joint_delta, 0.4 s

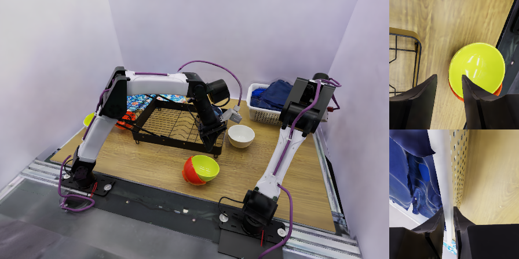R joints -20 123 102 -37 -13 73, 521 -414 100, 56 4 -83, -83 0 -56, 13. L joints -55 127 115 -60 25 11, 214 -119 109, -19 -48 -86, -91 -25 34, 36. Camera -330 -207 652, 74 20 -65, 27 -96 0

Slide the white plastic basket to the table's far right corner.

R500500500500500500487 L503505501494509496501
